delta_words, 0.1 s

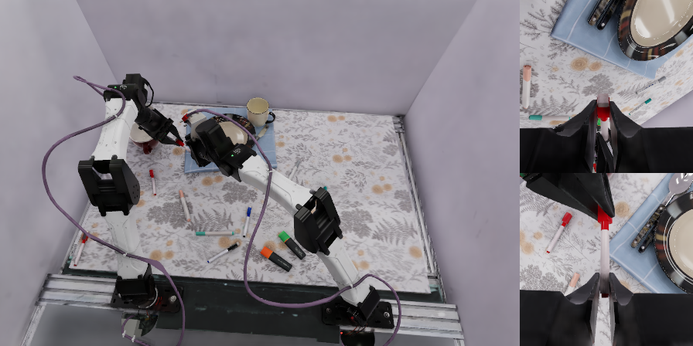R -193 770 547, -65 50 58, 71 10 70, 9. L -256 779 604, 32 92 24, 62 -39 68, 12. Camera 943, 1 85 53, 100 -1 0

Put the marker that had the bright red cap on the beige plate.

R right 6 down 10 near 6 tipnear 2 tipright 2 close 9 L left 16 down 2 away 19 tipaway 4 ccw 2 tipleft 3 close 12
